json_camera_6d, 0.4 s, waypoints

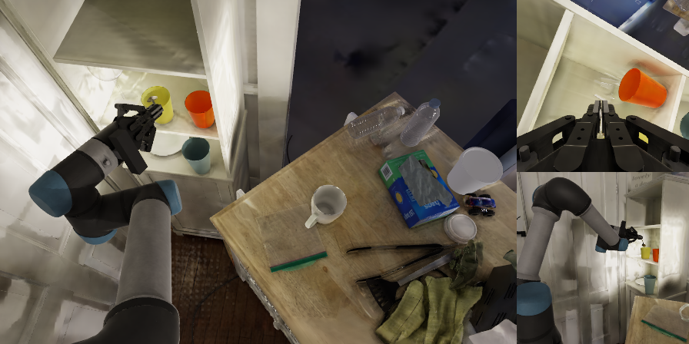R -237 -138 799, 48 -64 60, 27 75 60, 2. Camera 997, 0 -45 -89
{"arm": {"position": [-0.237, -0.138, 0.799], "rotation": [0.837, 0.126, -0.532, 0.267, 0.755, 0.599], "gripper": 0.002}}

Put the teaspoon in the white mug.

{"arm": {"position": [-0.216, -0.085, 0.764], "rotation": [0.831, 0.087, -0.550, 0.301, 0.760, 0.576], "gripper": 0.000}}
